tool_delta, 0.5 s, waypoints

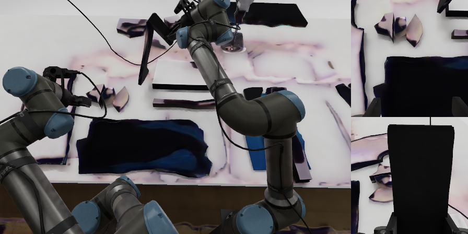R -34 650 904, -70 67 24, 31 -2 95, 58. L -380 676 504, 3 89 45, 100 -2 -3, 88. Camera 1083, 0 83 55, 100 0 0

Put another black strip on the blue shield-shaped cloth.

R374540355461499536476
